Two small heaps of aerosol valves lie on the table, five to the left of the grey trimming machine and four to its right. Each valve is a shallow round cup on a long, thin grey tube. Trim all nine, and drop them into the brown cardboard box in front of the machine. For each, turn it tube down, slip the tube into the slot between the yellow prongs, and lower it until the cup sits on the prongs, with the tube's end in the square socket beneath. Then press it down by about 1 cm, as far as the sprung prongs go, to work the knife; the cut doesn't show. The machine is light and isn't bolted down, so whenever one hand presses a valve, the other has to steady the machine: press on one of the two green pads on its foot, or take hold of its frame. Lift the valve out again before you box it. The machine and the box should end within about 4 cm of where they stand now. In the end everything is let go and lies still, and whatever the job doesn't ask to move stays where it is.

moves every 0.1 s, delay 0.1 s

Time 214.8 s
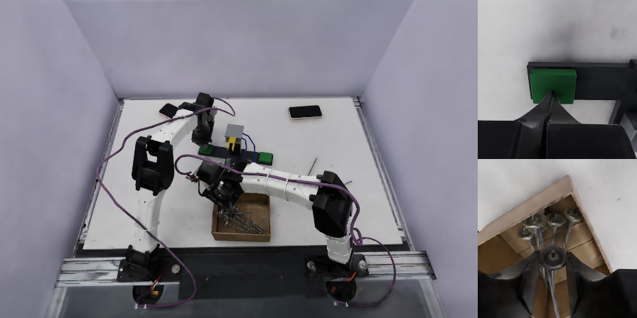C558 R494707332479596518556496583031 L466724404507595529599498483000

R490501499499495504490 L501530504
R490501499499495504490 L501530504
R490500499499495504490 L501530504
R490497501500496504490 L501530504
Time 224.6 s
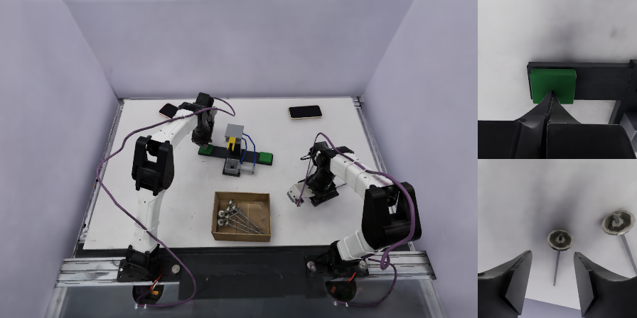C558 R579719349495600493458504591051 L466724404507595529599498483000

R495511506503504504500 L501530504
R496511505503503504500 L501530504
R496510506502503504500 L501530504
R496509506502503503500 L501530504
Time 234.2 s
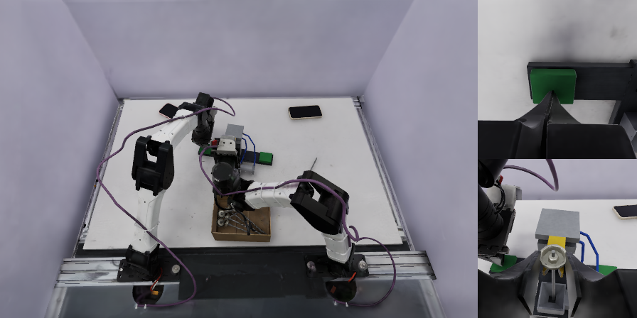C558 R493683380510497599600501490030 L466724404507595529599498483000

R507527501497499495490 L501530504
R507530501496499493490 L501530504
R507533501495499492490 L501530504
R507533501495499492490 L501530504
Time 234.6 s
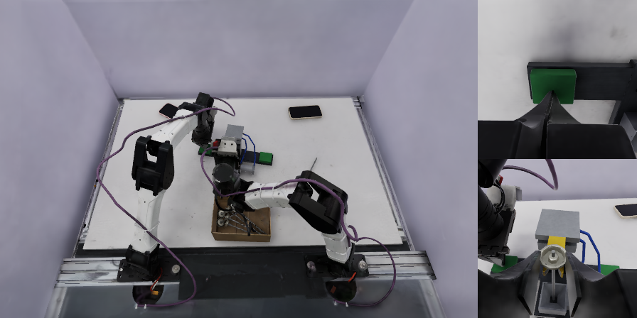C558 R493684380510496599599503490030 L466724404507595529599498483000

R507531501495499492490 L501530504
R507530501495499492490 L501530504
R507529501495499492490 L501530504
R507529501495499492490 L501530504
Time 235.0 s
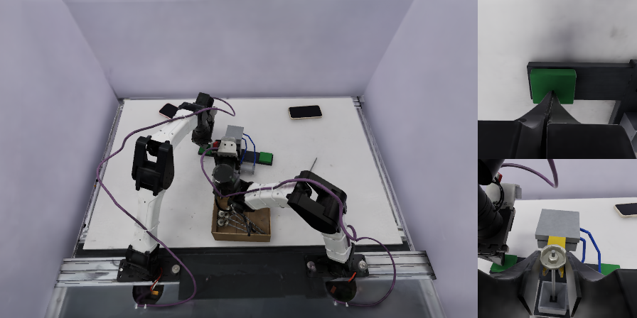C558 R493684380510496599599503490030 L466724404507595529599498483000

R507529501495499492490 L501530504
R507529501495499492490 L501530504
R507527500495499493490 L501530504
R507525500495500492490 L501530504
R507525500495500491490 L501530504
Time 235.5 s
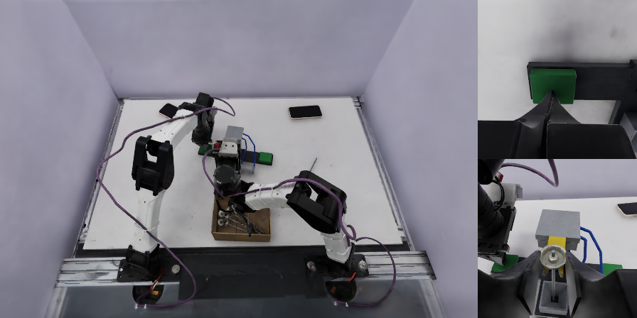C558 R493685380509496600600505491030 L466724404507595529599498483000

R507525500495500491490 L501530504
R507525500495500491490 L501530504
R507526500494500490490 L501530504
R506525500494500490490 L501530504
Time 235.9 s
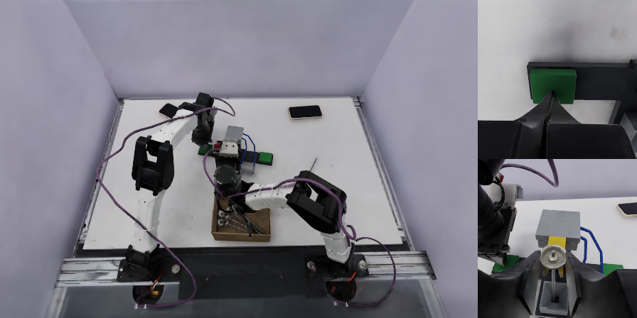C558 R493685380509496600599505491030 L466724404507595529599498483000

R507525500494500490490 L501530504
R506501501497500495490 L501530504
R506477501499500499490 L501530504
R504459499 L501530504
R501441497 L501530504
R499442494496498498490 L501530504
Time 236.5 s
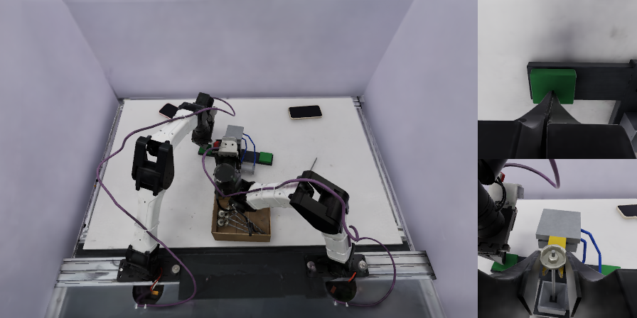C558 R493683380508497600600502493031 L466724404507595529599498483000

R500449491494495498490 L501530504
R500453485490490498490 L501530504
R499454480487486497490 L501530504
R497453475485483497490 L501530504
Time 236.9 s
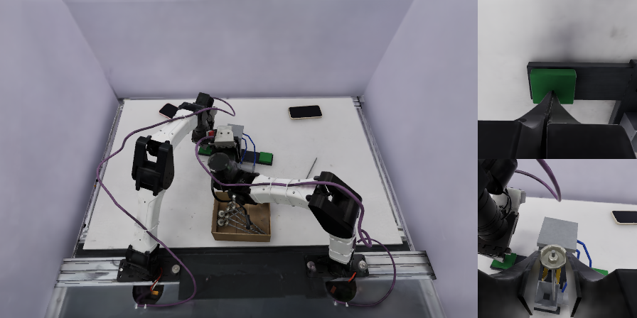C558 R493674379503505600600493497031 L466724404507595529599498483000

R498455471483483496490 L501530504
R499463466482482495490 L501530504
R498471461481481494490 L501530504
R500482457481480493490 L501530504
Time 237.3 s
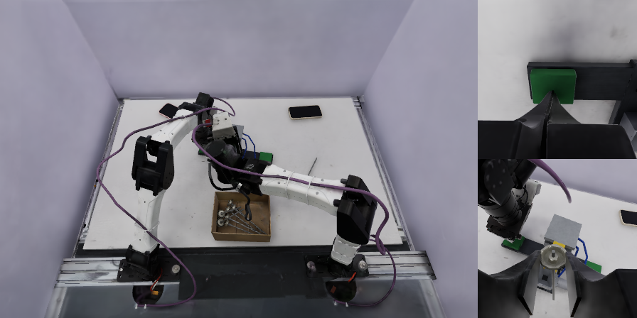C558 R491666373489522597598487514031 L466724404507595529599498483000

R501487455481481494490 L501530504
R503492456481481495490 L501530504
R503494457482482497490 L501530504
R503497460482482498490 L501530504
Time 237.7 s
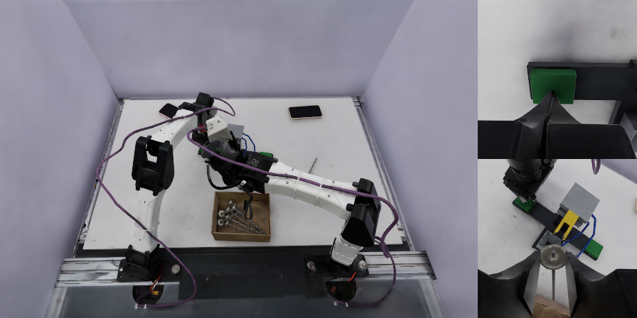C558 R491669362477544587591479535031 L466724404507595529599498483000

R502499462483482498490 L501530504
R500501464483482499490 L501530504
R498502466484482500490 L501530504
R498506468484481500490 L501530504
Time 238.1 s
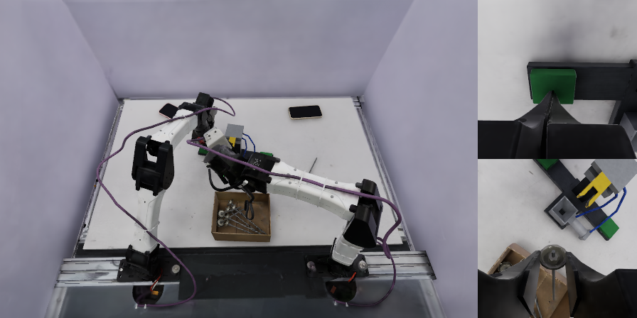C558 R493678352470564571582480553031 L466724404507595529599498483000

R497511469484481499490 L501530504
R498518470484480497490 L501530504
R501525473484481496490 L501530504
R501519481489485497490 L501530504
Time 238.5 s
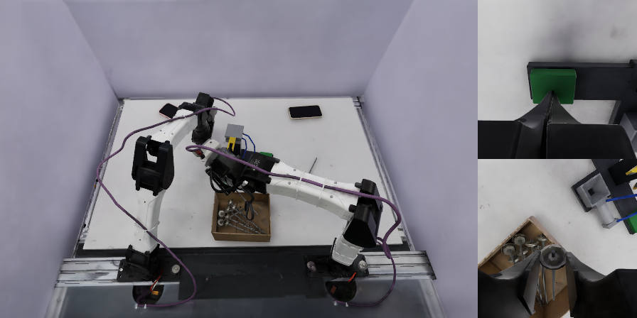C558 R493684343463577552571487569031 L466724404507595529599498483000

R500523484489486497490 L501530504
R498525486489487497490 L501530504
R497526487490487497490 L501530504
R497524490491489497490 L501530504
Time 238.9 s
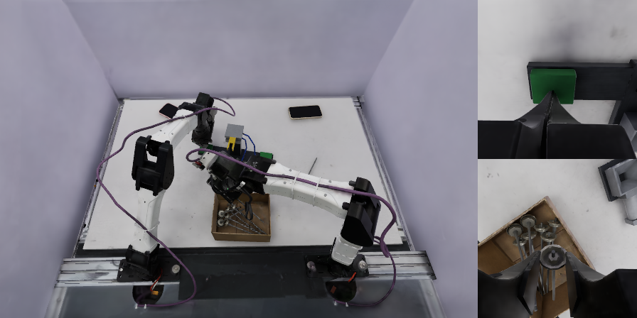C558 R494695337464587534560494580031 L466724404507595529599498483000

R497518492494490499490 L501530504
R496512494495492501490 L501530504
R497509496497493501490 L501530504
R495505499498494503490 L501530504
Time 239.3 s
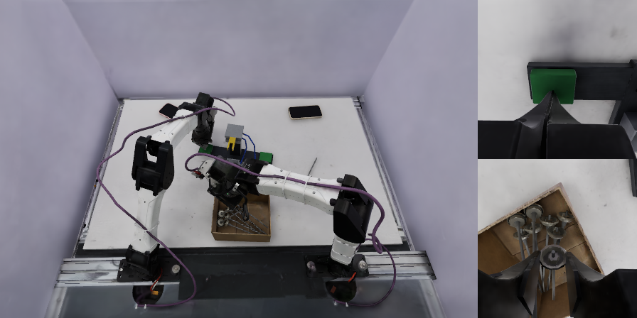C558 R495702334466591525554497584031 L466724404507595529599498483000

R494503500499495503490 L501530504
R494502501499496503490 L501530504
R494502502500496503490 L501530504
R494502501500496503490 L501530504
